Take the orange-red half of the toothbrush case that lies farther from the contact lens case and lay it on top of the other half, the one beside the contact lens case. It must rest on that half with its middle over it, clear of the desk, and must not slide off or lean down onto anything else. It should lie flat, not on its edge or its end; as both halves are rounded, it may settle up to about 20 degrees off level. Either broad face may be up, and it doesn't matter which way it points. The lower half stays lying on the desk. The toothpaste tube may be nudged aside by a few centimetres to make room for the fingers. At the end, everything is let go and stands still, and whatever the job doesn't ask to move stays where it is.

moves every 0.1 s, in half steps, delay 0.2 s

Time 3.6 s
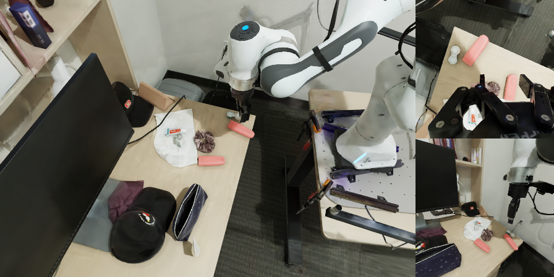C559 R525693386506600503510502400060e626571381

R390622416495508507500
R402620425495508507500
R424596445496508505500
R441572461497506504500
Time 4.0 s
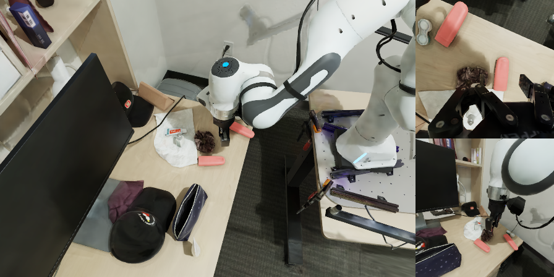C559 R510711373502600501507501400060e608577378

R460538476497506504500
R474514484497506504500
R484500491
R489496492
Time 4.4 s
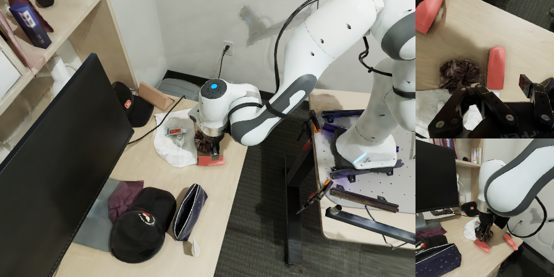C559 R505721369501600501506501400060e598583377

R492496493
R494496492
R494498494
R497498495
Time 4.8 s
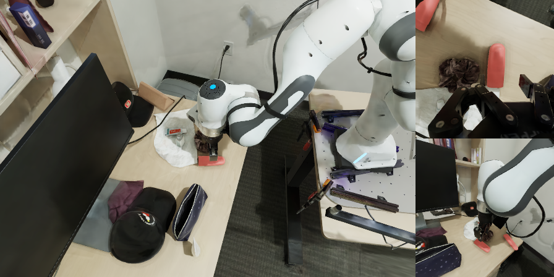C559 R504720369500600501505501400060e597584376

R498500496
hold
hold
hold
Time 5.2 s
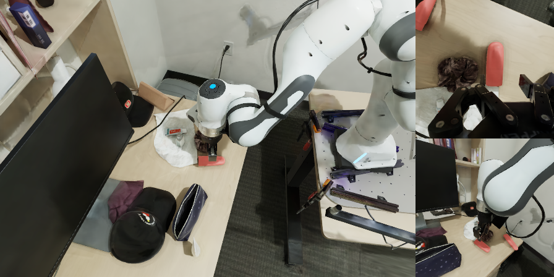C559 R503720368500600500504500400060e597584376

hold
R502514499
R503528501
R504560500
R505588502499502498500
R505598502
R505596502
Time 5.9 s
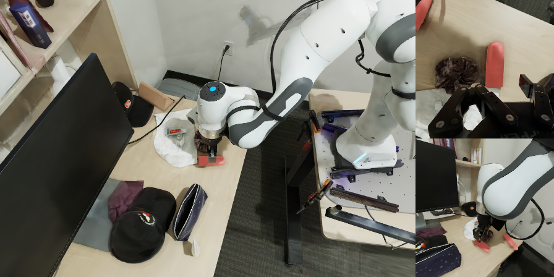C559 R503725368500600500504500400060e594586376

R501574502
R496552502
R494528501
R494510501
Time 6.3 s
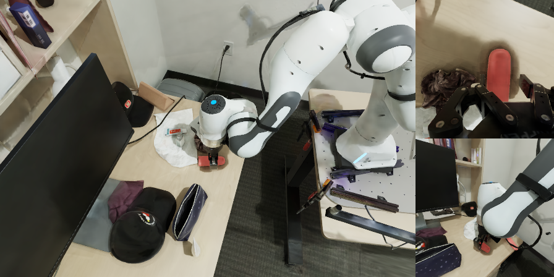C559 R505739368501600500503500400060e588591376

R494502501
R496498502
hold
hold
